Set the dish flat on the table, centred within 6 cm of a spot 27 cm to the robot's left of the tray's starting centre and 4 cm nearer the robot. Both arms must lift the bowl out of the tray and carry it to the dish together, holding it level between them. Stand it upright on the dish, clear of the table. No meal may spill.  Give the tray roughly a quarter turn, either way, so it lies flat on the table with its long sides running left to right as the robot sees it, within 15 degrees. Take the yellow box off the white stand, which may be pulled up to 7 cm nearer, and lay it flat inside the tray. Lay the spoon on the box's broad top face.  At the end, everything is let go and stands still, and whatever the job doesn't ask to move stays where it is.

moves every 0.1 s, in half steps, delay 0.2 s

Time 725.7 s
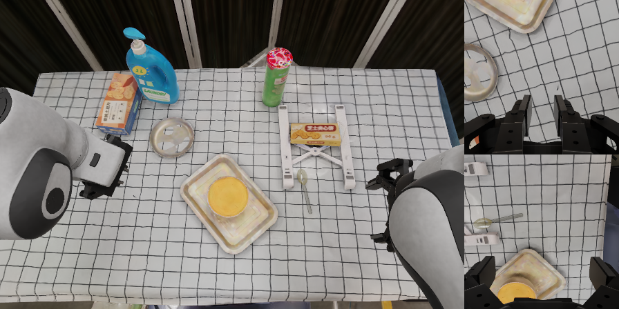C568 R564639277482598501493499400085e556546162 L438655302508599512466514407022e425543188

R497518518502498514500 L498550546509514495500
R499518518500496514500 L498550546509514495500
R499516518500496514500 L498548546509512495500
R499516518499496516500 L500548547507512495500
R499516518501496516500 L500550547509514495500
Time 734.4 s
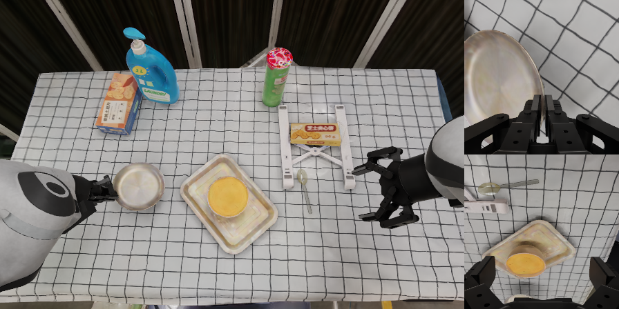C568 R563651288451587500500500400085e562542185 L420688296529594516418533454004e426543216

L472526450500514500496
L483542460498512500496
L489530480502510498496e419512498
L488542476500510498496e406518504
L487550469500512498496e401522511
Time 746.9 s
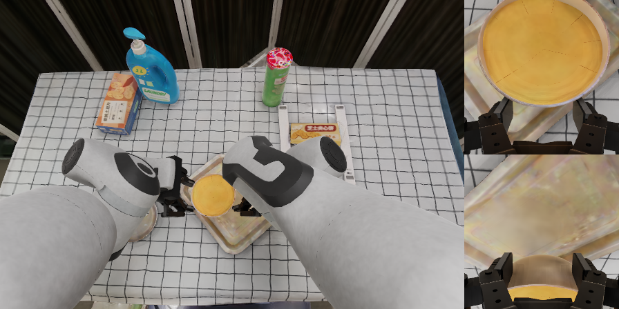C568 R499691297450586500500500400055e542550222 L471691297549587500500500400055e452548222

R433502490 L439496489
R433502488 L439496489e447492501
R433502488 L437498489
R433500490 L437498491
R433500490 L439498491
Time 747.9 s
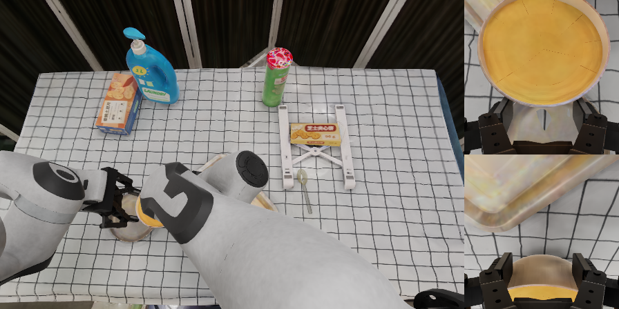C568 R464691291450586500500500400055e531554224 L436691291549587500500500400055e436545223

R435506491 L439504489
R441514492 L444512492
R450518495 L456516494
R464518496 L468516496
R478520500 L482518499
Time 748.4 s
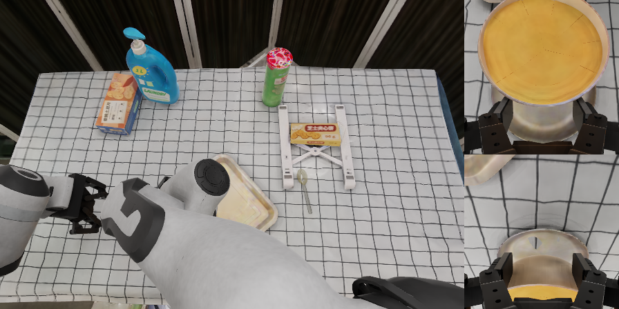C568 R448693288450586500500500400055e524558225 L419692288549587500500500400055e438547229

R488520500 L492522501
R490522500 L496522499
R492518501 L496518501
R491512503 L496512501
R492512501 L496512499
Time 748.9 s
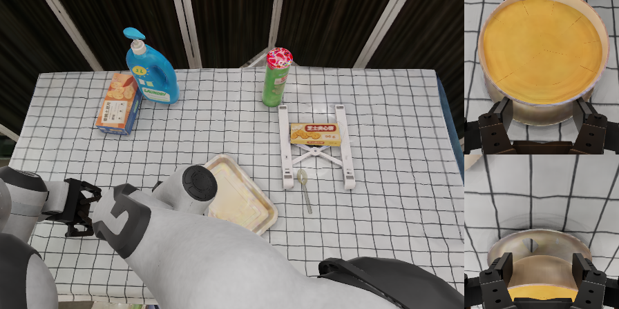C568 R443698287450587500500500400055e520562229 L415698288549587500499500400055e443552238

R492512501 L496512499
R496510501 L500510500
R497506504 L502506502
R497504504 L502504502
R498504502 L502504500
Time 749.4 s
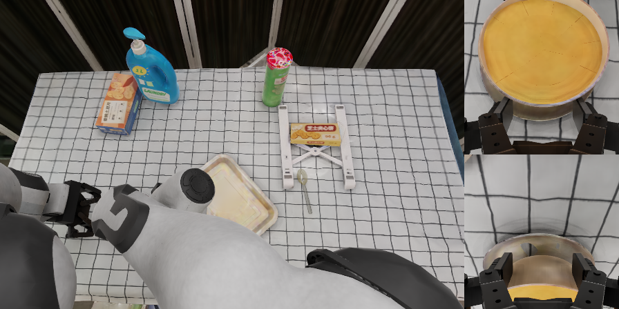C568 R442701287450587500500500400055e519564230 L414700287549587500500500400055e444554242

R498504500 L502504498
hold
hold
hold
hold
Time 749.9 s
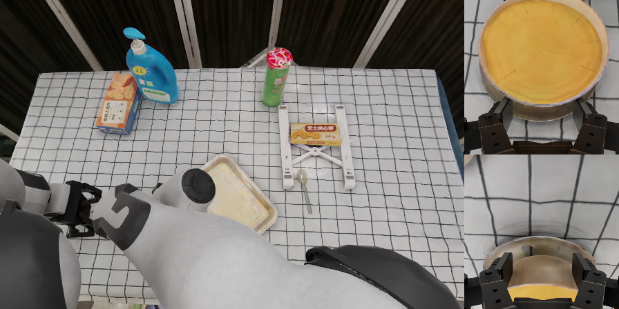C568 R442702287450586500500500400055e519564231 L414701287549587500500500400055e444555242

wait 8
R502500500 L496500499
R508500501 L490500500
R516490501 L484490501
R524480502 L478482500
R522482504 L480484497
R516496503 L489494494
R510508504 L493502493
R509504506 L493504493
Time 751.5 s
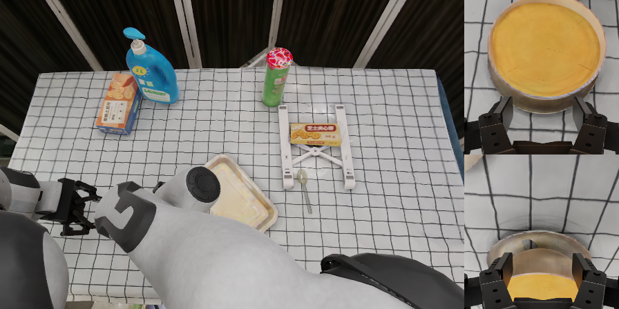C568 R444698287449586500500500400055e521562229 L412698288551586500500501400055e443554241

R509502508 L491502494
R511504506 L491502494
R508502503 L492500497
L496500499
hold
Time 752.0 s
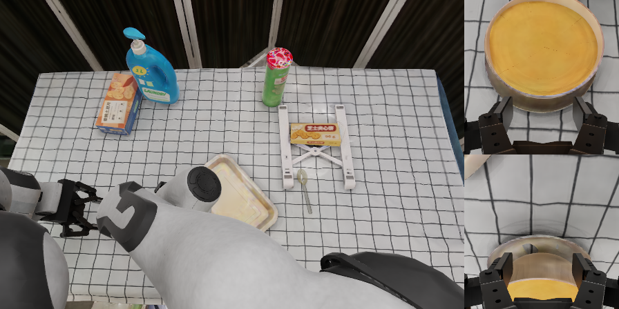C568 R445699287449586500500500400055e521562229 L411699288550586500500500400055e443554241

hold
hold
R510478502500500500487 L498498500
R520456501500500500487 L498494500
R537448507495506495491 L498484500
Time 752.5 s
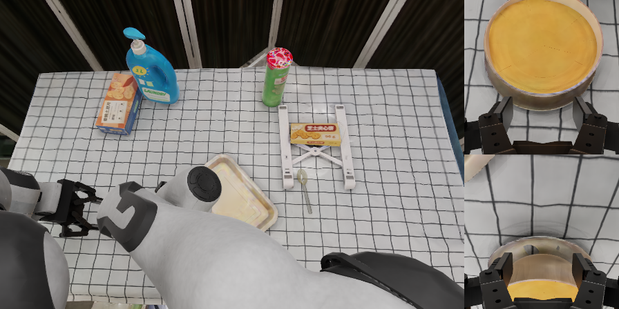C568 R445699288450586500500500400053e522561229 L411699288550587500500500400055e443554241

R551458509490514490500 L498476500
R558478516488518486500 L496468499
R558484516490520486500 L494464497
R560490519491520484500 L494462499
R562494519491520484500 L494462499
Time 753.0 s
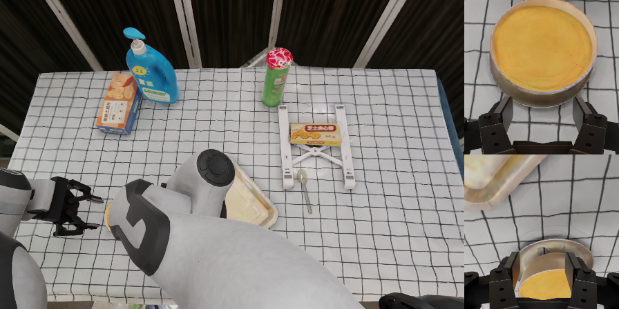C568 R457689291456590500488495401042e528555222 L410693288550587500500500400055e440551236

R561496521490520486500 L490464496
R562496519490522486500 L492464497e457478444
R560496519491522484500 L488466498e481486460
R558496518493520484500 L488466498
R559496521494520487500 L484468497
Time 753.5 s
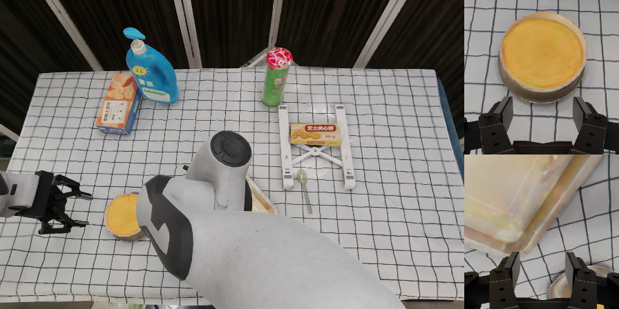C568 R474688297469595500467489406042e531552220 L407684288550587500500500400055e434546225

R561498521494522487500 L488470500
R561496521495522485500 L488480500
R559496521495522485500 L486484498
R559494521497522485500 L488488498
R559496521497522485500 L490490498
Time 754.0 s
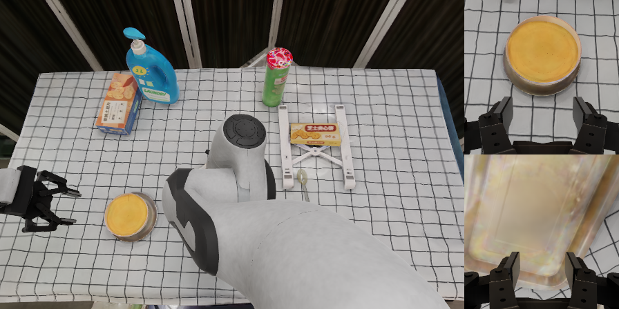C568 R490687303481598500447490416042e533552220 L403677288550587500500500400055e439546224

R553496520496520487500 L494494499
R544496518498518489500 L496496497
R536498514500514490500 L498496500
R517502505499506494500 L498498500
R511502504499506496500
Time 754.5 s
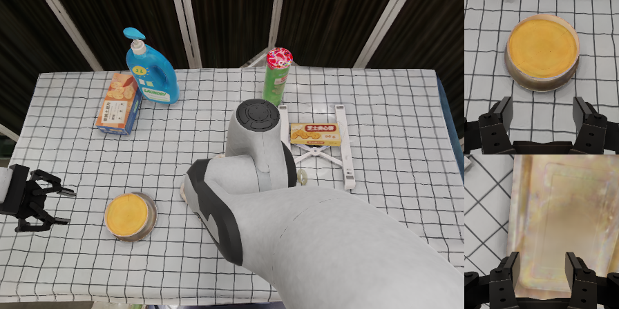C568 R504686309493600500431495428042e535551221 L401675288550587500500500400055e439546224

R517500509499508496500
R521500510499506496500 L500500498
R515500507499504496500
R511500506501506496500
R513500506501506496500
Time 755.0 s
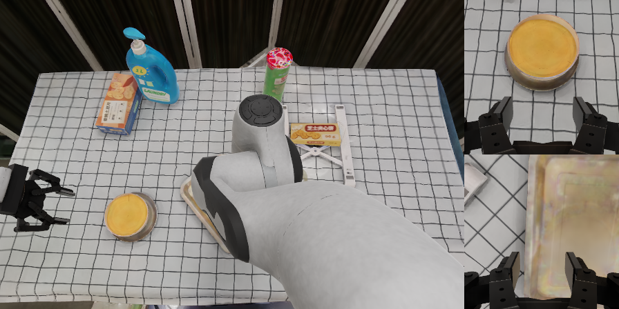C568 R509686310497600500426498432042e535552221 L401675288550587500500500400055e439546224

R513500504500504498500 L500498500
R511502504498504498500
R506502503
hold
hold
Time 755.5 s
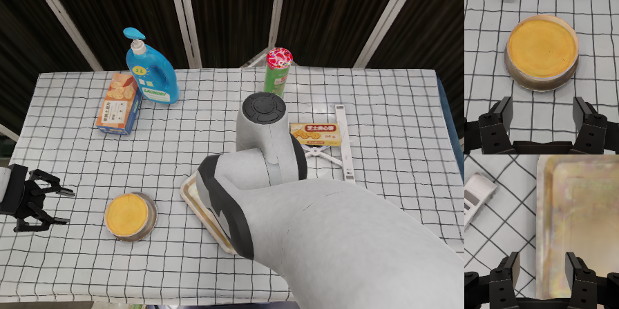C568 R512686311499600500423499436042e535552221 L401675288550587500500500400055e439546224

hold
hold
R498512500
R498522500
R496542501
R496552501
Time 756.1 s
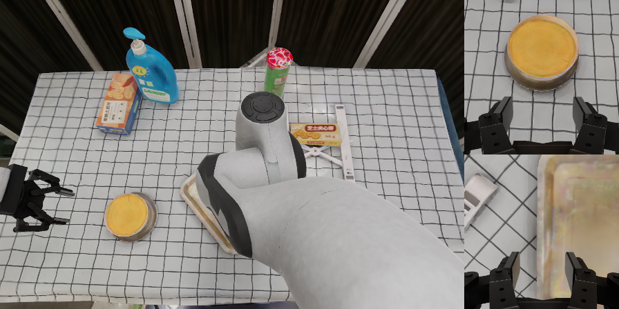C568 R512688311500600499423500436042e534552223 L401674288550587500500500400055e439546224

R498552502
R498542502
R497530504
R498516502
R498514502
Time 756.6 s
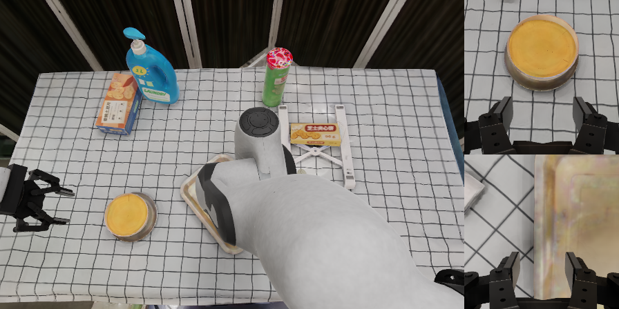C568 R512699311500600499423500436042e530557228 L401674288550587500500500400055e439546224

R498514502
R500518502
R500518502
R498514502
R498514502
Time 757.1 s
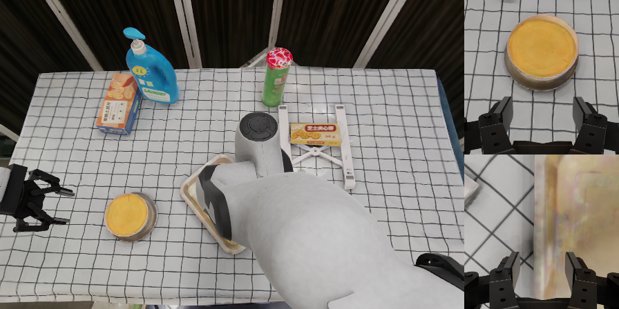C568 R512704311500600499423500436042e528560231 L401674288550587500500500400055e439546224

R498514502
R498508502
hold
hold
hold
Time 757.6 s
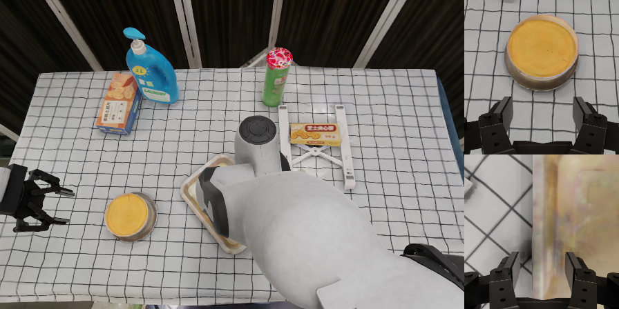C568 R512706311500600499423500436042e527561233 L401674287550587500500500400055e439546224

hold
hold
R500500500502500500460
R500500500500500500460
R500500498500500500462
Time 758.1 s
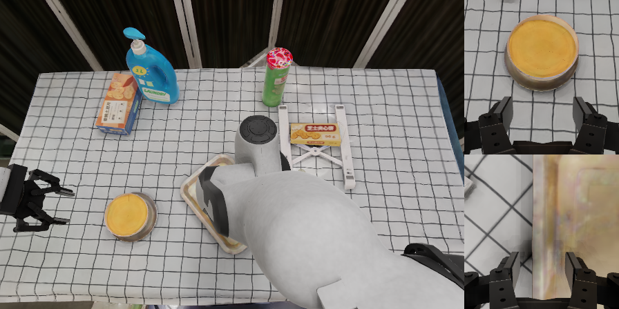C568 R512706312500600500423500436040e527561233 L401674288550587500500500400055e439546224

R500498500500500500472
R500498500500500500482
R502498498500500498485
R502500498500500498485
R502500498500500498485
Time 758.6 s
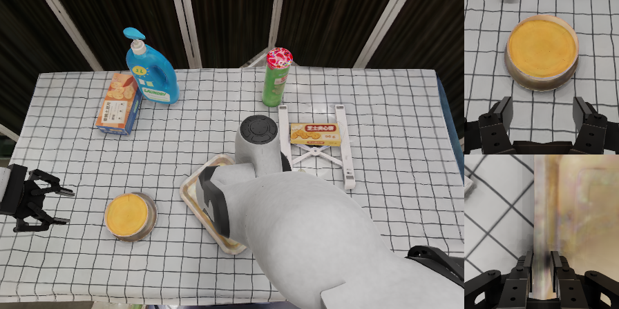C568 R512706312499600500423499436015e528561232 L401674288550587500500500400055e439546224

hold
hold
hold
hold
hold
